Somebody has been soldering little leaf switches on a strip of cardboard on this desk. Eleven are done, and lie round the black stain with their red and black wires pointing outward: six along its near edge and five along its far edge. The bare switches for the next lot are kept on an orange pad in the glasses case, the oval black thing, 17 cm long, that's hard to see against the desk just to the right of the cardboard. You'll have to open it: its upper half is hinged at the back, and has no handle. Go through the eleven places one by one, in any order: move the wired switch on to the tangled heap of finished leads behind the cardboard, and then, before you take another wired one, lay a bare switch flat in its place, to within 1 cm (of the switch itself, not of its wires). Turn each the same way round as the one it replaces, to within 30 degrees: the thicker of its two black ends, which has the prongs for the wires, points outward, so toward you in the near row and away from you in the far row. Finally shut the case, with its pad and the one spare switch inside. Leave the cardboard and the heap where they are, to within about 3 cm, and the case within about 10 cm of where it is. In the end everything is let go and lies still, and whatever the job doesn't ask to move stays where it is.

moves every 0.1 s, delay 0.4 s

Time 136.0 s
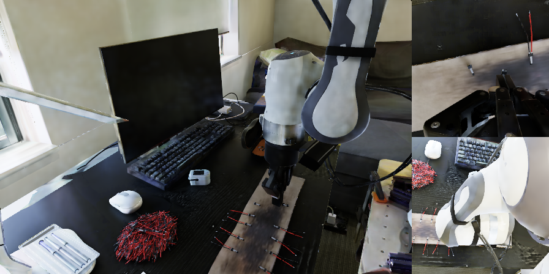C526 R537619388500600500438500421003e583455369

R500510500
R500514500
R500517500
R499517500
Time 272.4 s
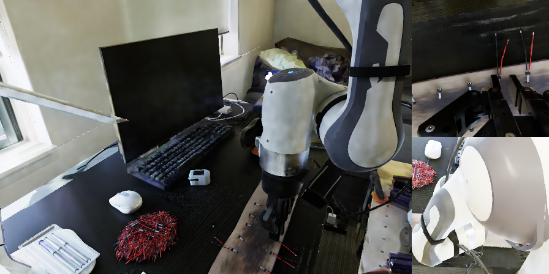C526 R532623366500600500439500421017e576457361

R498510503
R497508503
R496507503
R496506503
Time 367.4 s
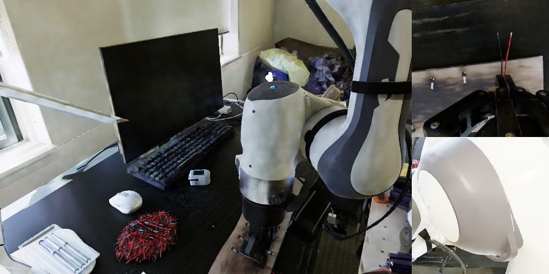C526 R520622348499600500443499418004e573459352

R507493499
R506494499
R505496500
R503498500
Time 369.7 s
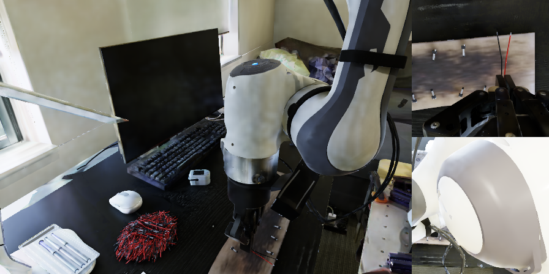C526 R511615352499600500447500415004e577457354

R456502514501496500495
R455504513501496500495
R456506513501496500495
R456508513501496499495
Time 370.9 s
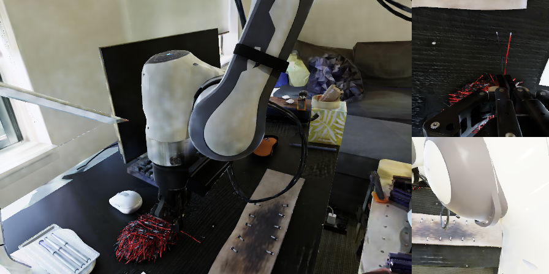C526 R476613364495600502456499410004e562466358

R457517511501496500495
R465517509501496500495
R476517505501497499495
R485517502
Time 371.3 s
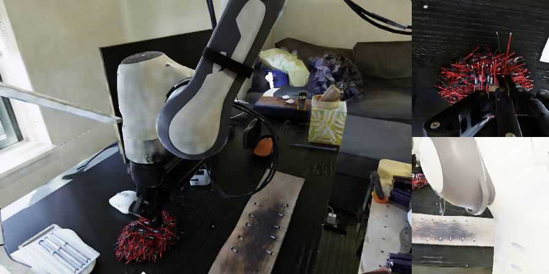C526 R464613367495600502460500409004e556471360

R491515500
R494513500
R496510500501499499521
R496508500501499499521
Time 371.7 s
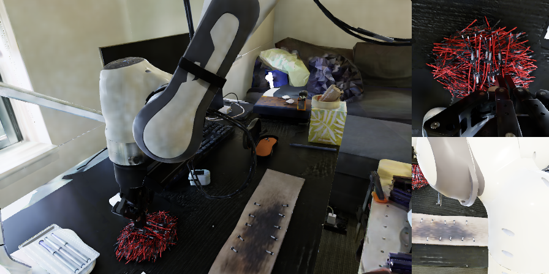C526 R457616370494600502462499408004e552476361

R496507500501499499520
R496506500501499499511
R496506500
R497506501
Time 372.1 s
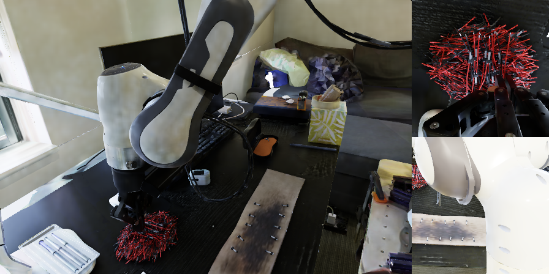C526 R457618369495600502462499408015e551478361

R498505501
R499503500
hold
hold
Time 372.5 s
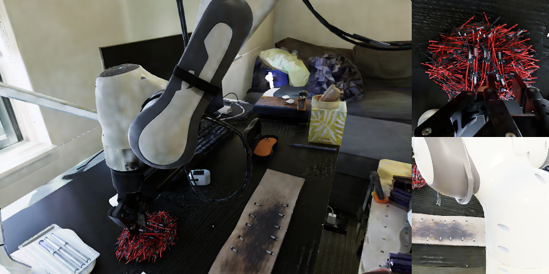C526 R456619369495600502462500407026e550479361

hold
hold
hold
hold
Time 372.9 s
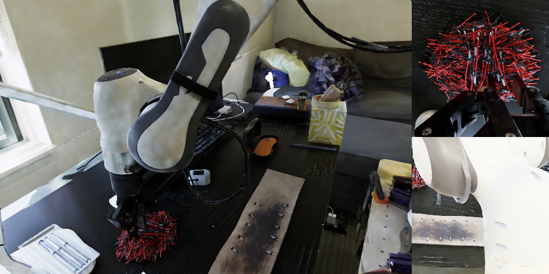C526 R456620370495600502463500407026e549480362

R501494500
R501490500
R501482500
R502476500
R502478499
R503484499
R504491499
R505496499
R505497499
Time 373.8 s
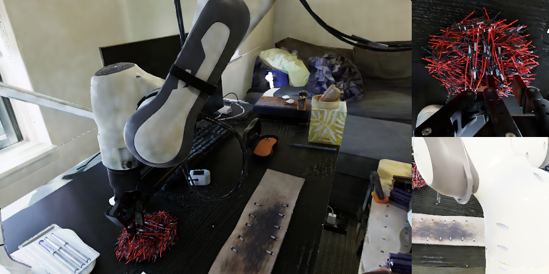C526 R455616370495600502463501407026e550479361

R505497499
R505497499
R505497500
R504498500
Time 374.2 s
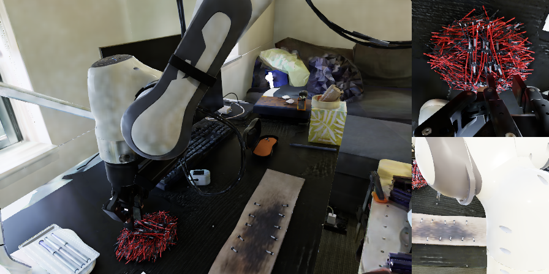C526 R455614370495600503463501407026e551477361

R502499500
hold
hold
hold
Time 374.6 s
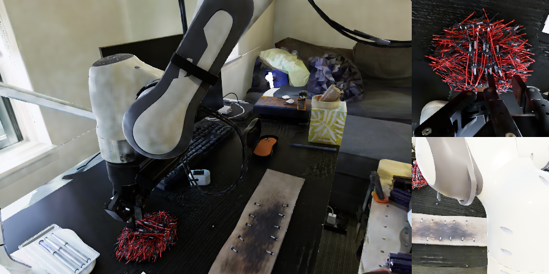C526 R456613370496600502462501407026e552477361

hold
R498501500
R498501500
R498501500
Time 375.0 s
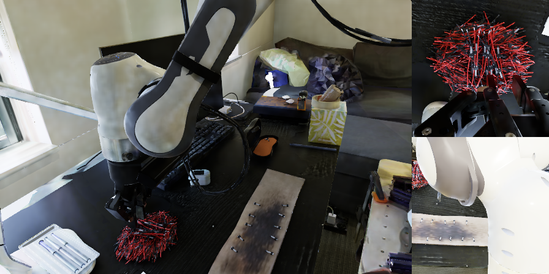C526 R456613370496600502462501407026e552476362

R498501500
R498501500
R499500507e500500503
R503498528500502501500e503498510
R511495558500505502500e508494522
R522491593500507502500e515490535
R538487624500509502500e523485545
R533488596500506502500e521487535
R546486604500507503500e527484536
R562484611501508503500e534482537
R585482628501511503500e544479541
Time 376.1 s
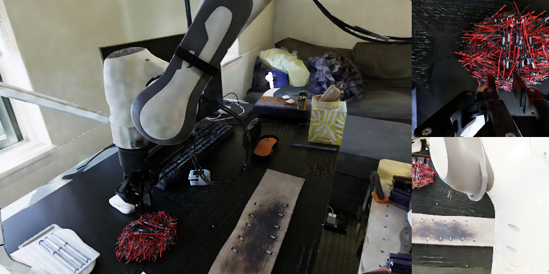C526 R460612391496600503455501411026e555475369

R570485597500508503500e536483530
R584483598501509503500e542482528
R595483592501509503500e545481523
R613482594502511503500e551481522
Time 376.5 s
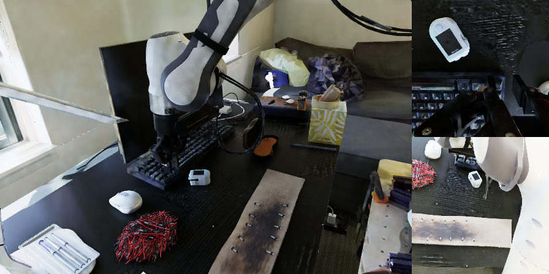C526 R477609428495600505445502417026e563471382

R587486567501507503500e539485514
R591486559502508503500e540485510
R588487548502507503500e537486505
R589487542502507503500e537486503
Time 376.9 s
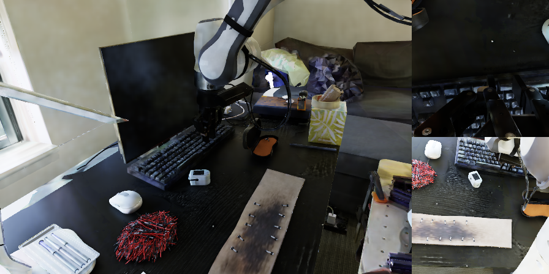C526 R505605460495600508435503424026e575467392

R582488535502506503500e533488501
R559490523502504502500e524490498
R530492510e513493496
R507495501
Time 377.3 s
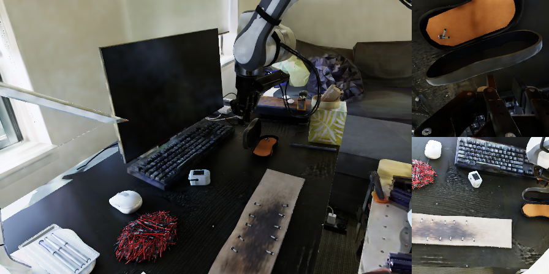C526 R535602479495599510427503432026e587464396

R497496498501498502500
R495497498501498502500
R496497500501498502500
R497497500501498502500
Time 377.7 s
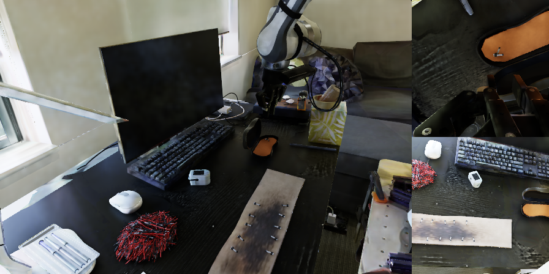C526 R550600486496599511423503436026e593462397

R498497500
hold
hold
hold
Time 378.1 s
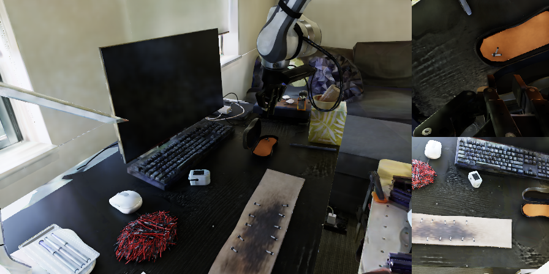C526 R549600485495599511424503435026e593461397

hold
hold
hold
R501513501500499500510
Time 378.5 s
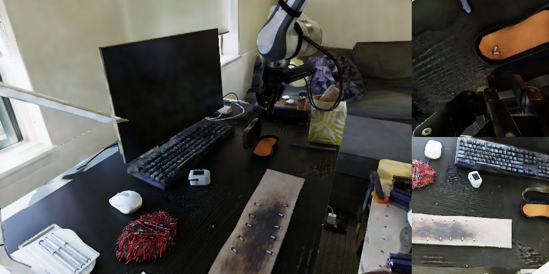C526 R549599485494599511425503434026e593461396

R501525500500498500510
R500537501500498500494
R500546502500497500487
R499548503499497500488
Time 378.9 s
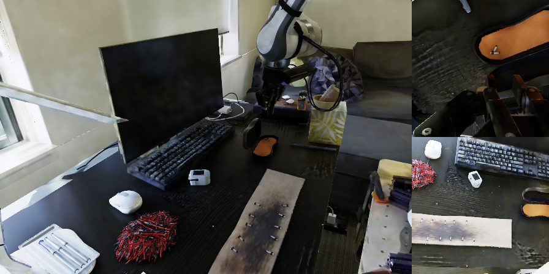C526 R549599485493599511425503434029e593461397

R498544504
R497537505499498500500
R495530508
R494524509
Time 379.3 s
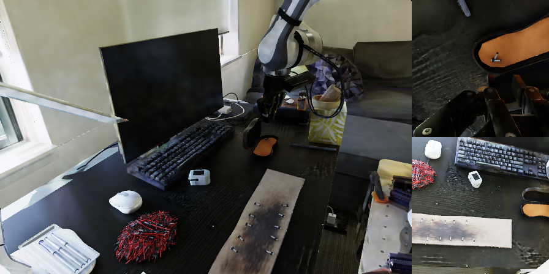C526 R550608484493599512427503432023e591464400

R494519510
R494517510
R495516510
R495516509
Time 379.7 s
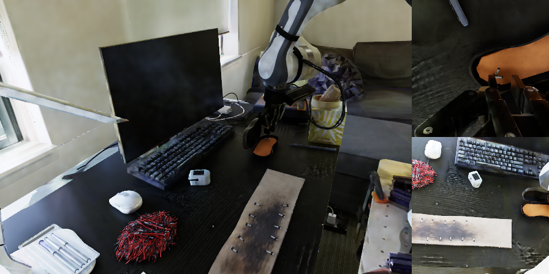C526 R551617482494599511428503431023e589468405

R495515509
R495514508
R495513509
R495511508
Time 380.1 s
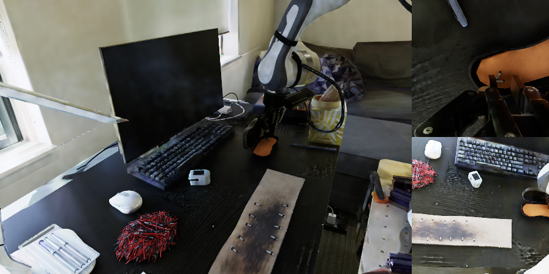C526 R551619483494599511428503431023e588470406

R495511508
R495510508
R495510508
R495509508
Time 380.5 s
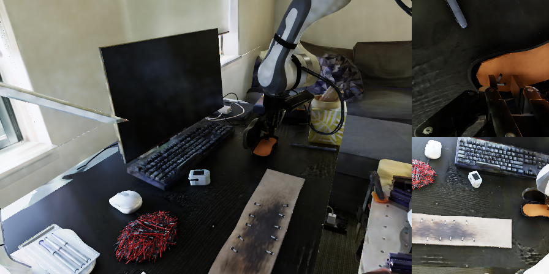C526 R551621483494599511428503431023e588471407

R495509508
R495509508
R495509508
R496509507
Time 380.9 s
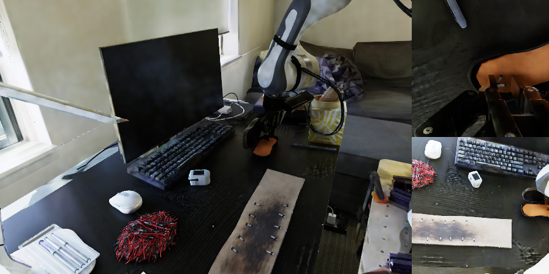C526 R551622483494599511428503431023e587472408

R498507505
R499504503
hold
hold
hold
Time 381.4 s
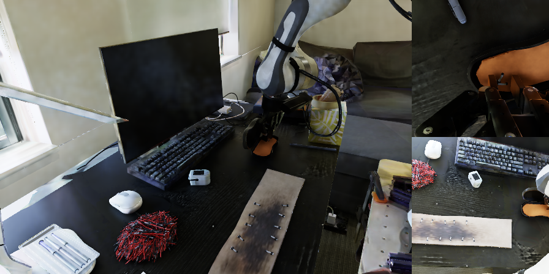C526 R549624485493599511428503431023e587473410

hold
R501499499
R501499499
R501499499
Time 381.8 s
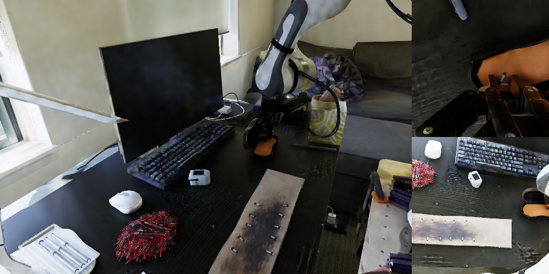C526 R549624485493599511428502431023e587474411

R501499499
R501499499
R501499499
R501499499500500500477
R501499499500500500477
R501499499500500500480
R501499499500500500485
R501499499500500500485
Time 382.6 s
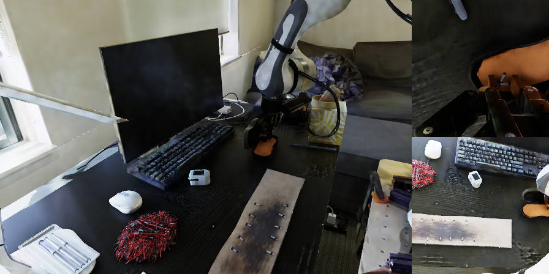C526 R549624485493599511428502431020e587474411

R501499499500500500485
R501496499
R501493499
R501485498
R501478498
R501463497
R502451494
R503441493
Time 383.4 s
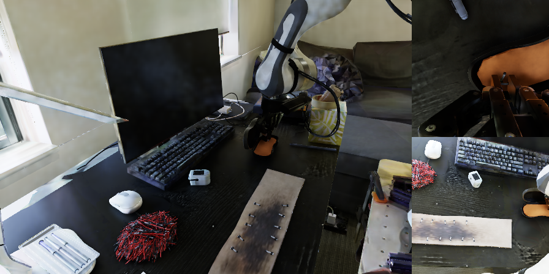C526 R549624486493599511428503431015e588474410

R503437491
R504436490
R504438489
R505456489
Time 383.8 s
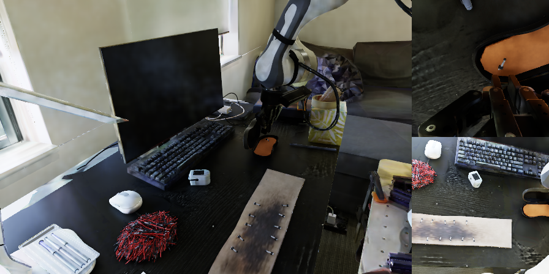C526 R548614488492599512428503431015e590469405

R505474489
R504490489
R503499490
R502501492
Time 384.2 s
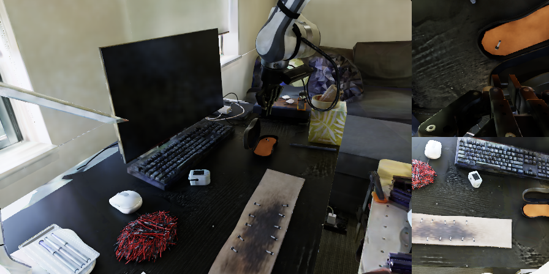C526 R548596488492599512428503430015e594462397

R501499495
R500497497
R499496499
R499497499
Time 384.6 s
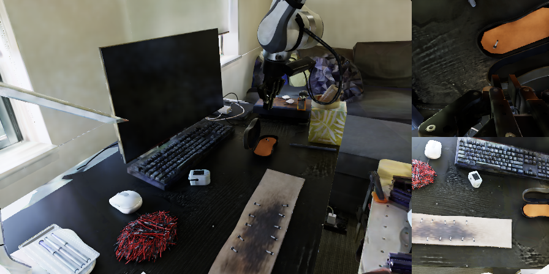C526 R549594486493599511428503430015e595459394

R499498499
hold
hold
hold
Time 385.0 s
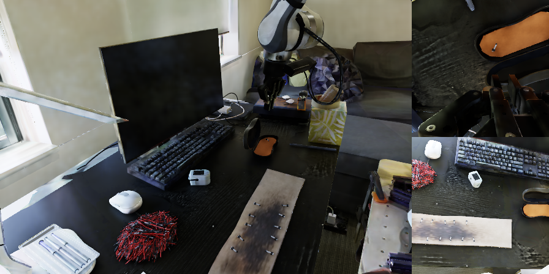C526 R550593485493599511428502430015e595459394

hold
hold
R498501500e499500500
R496501498e498500500
R493502495500502500490e497500499
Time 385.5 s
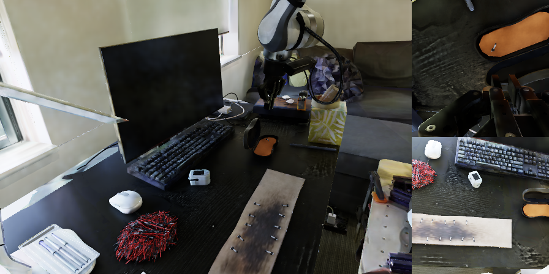C526 R550593485493599511428502430015e596459393

R489503491499503500490e496500498
R485505487499505500490e494500498
R482506483499506500490e493500497
R479507479499507500490e492500496
